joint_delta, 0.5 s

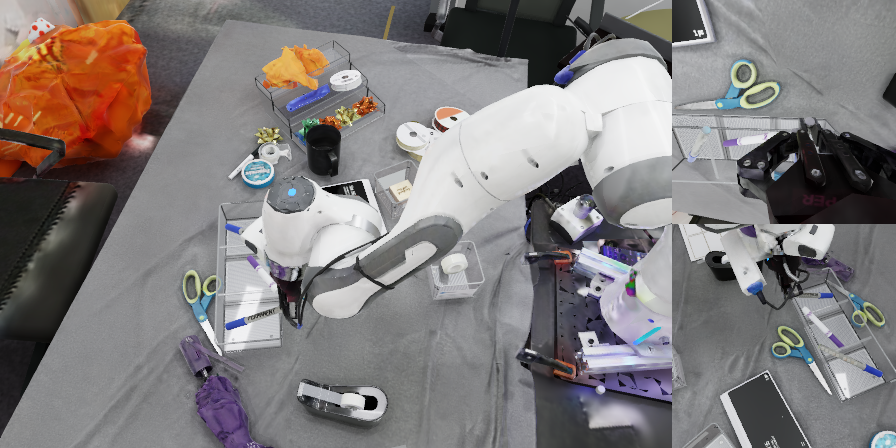R joints 25 39 -14 -104 15 145 -17, 655 135 79, 7 2 -100, -30 95 0, 13. Camera 472 571 1019, 12 -56 -82, -98 -21 0

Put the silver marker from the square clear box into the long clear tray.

R499502500502502503495490
